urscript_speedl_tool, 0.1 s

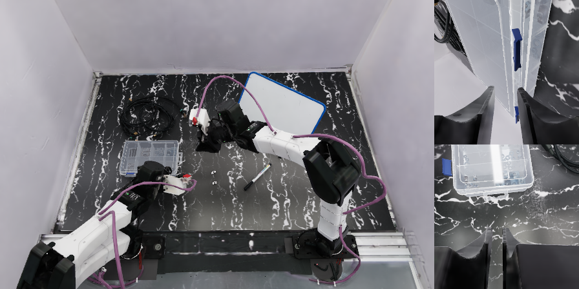R -70 840 492, -86 50 11, 13 0 99, 10. L -246 892 423, 0 67 74, -5 74 -67, 26. Camera 957, -1 86 51, 100 1 0

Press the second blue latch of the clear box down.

speedl(in_tool([0.028, 0.018, 0.043, 0.08, -0.04, -0.04]), a=5) # right
rq_move(224) # right
speedl(in_tool([0.001, 0.022, -0.005, -0.02, 0.00, 0.06]), a=5) # left
rq_move(178) # left
